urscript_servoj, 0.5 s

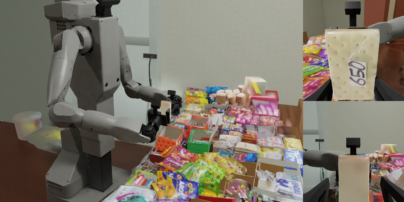R joints -24 -40 39 80 -61 14 80, 538 -114 323, -13 96 26, 99 13 0, 69. L joints 7 15 -20 -92 20 1 62, 527 -44 283, 14 -99 7, -99 -14 0, 53. Torso joints -298. Base. Camera 1216 -1494 933, -45 83 -34, 88 48 0
servoj([-0.4123, -0.7030, 0.6743, 1.3931, -1.0634, 0.2393, 1.3897]) # right
rq_move(59) # right
servoj([0.1242, 0.2614, -0.3517, -1.6038, 0.3425, 0.0247, 1.0785]) # left
rq_move(104) # left
set_torso([-0.298])
set_base([0.000, 0.000, 0.0000])

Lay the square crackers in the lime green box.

rq_move(60) # right
servoj([0.1242, 0.2635, -0.3487, -1.6064, 0.3471, 0.0222, 1.0811]) # left
rq_move(119) # left
set_base([0.000, 0.000, 0.0003])
